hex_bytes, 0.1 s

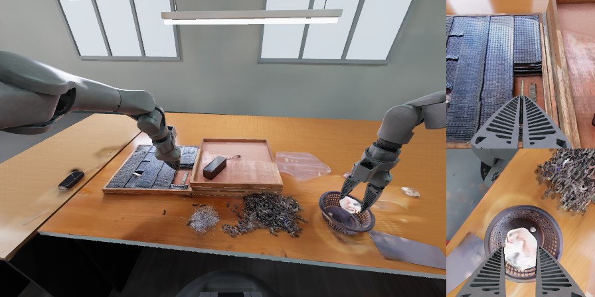R 474 528 445, -5 100 -3, -52 0 85, 62. L -226 549 677, 3 93 38, 100 0 -8, 3. Base. Camera 630, 0 54 84, 100 0 0

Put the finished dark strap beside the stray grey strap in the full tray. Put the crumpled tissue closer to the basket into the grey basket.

7F08268237E27FB8098867F37F98228077F97F8FFF800800800
